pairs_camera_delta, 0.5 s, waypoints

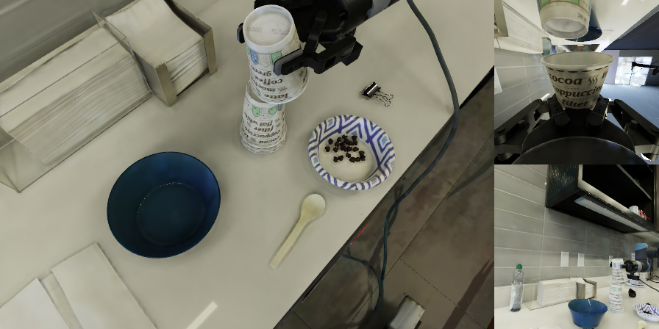R 21 -145 411, -79 55 -28, 61 71 -35, 63. Camera 548, -2 -45 -89

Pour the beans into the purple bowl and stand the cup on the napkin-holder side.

position x=-14 y=-1 z=+3 rotation rx=-0.4 ry=-0.1 rz=-0.1 grip=-1
